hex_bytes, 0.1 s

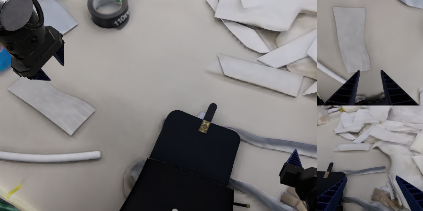R 308 656 161, 23 61 76, 96 2 -30, 103. L -246 745 401, 6 100 7, 61 -9 79, 46. Camera 879, 0 92 39, 100 0 0

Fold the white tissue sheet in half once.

8008008008008008000007FA805805800800800972
